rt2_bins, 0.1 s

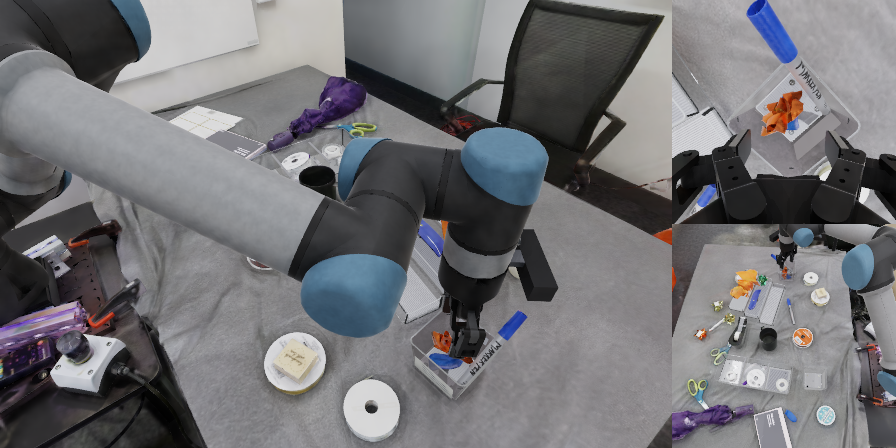R 567 -562 109, -1 1 -100, -64 -76 0, 65. Camera 273 -730 604, 40 62 -68, 81 -58 -6

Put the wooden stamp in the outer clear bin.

0 128 128 128 128 128 128 61
